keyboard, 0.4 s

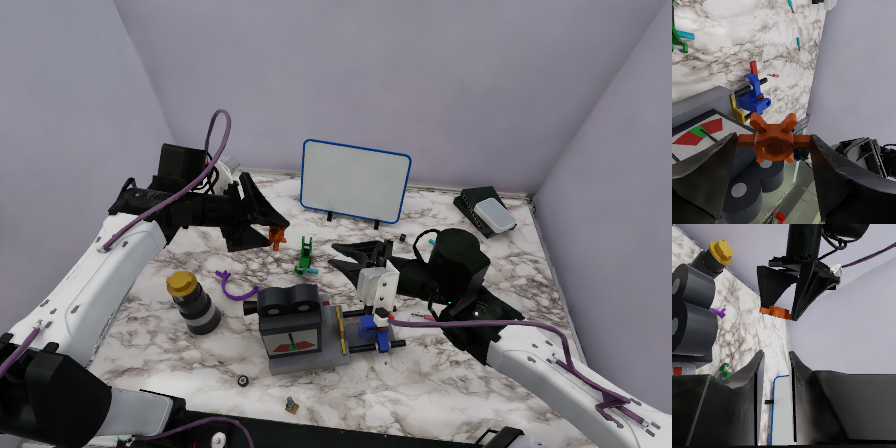R 18 488 326, -97 4 23, 10 -81 57, 21. L -106 529 414, 72 55 41, 58 -81 7, 65. Camera 810, 2 78 63, 100 -3 0

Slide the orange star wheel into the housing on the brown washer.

R> a20 f6 w5 x1 L> d4 r14 s8 q2 l4 x12
